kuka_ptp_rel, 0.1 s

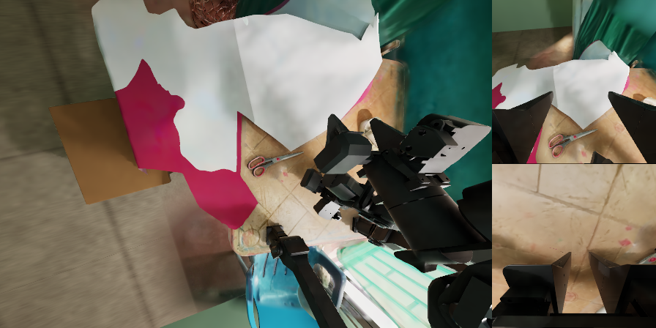R joints 55 106 72 -56 0 -97, 189 72 43, 0 0 -100, 46 89 0, 27. L joints -1 69 75 -43 1 -1, 354 195 299, 79 -2 -61, -1 -100 2, 86. Camera 298 445 515, -7 -25 -97, 2 -97 25

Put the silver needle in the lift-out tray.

R: PTP_REL {A1 0.01, A2 -0.01, A3 -0.09, A4 0.19, A5 -0.05, A6 -0.01}
R: GRIP(28.6)
